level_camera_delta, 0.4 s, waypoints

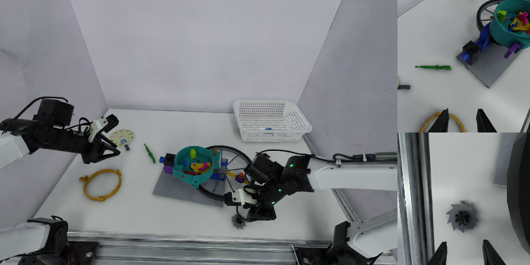R 176 605 294, -32 95 0, 3 1 100, 40. L -264 455 426, 60 67 43, 57 1 -82, 25. Camera 666, 2 66 75, 100 -2 0

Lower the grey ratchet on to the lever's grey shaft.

R482540497500500502499 L500500500500500500499
